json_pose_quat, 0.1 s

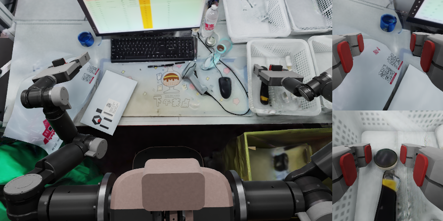R 591 -504 29, 61 -4 -79, -7 -100 0, 65. L 601 425 149, 70 -1 -71, 13 -98 14, 103. Camera 84 12 1121, 26 -1 -97, -2 -100 0
{"right": {"position": [0.591, -0.504, 0.029], "rotation": [0.012, 0.945, -0.034, 0.326], "gripper": 0.065}, "left": {"position": [0.601, 0.425, 0.149], "rotation": [0.041, 0.921, 0.089, 0.377], "gripper": 0.103}}

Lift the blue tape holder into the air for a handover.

{"right": {"gripper": 0.067}, "left": {"position": [0.643, 0.432, 0.130], "rotation": [0.034, 0.904, 0.026, 0.425], "gripper": 0.106}}
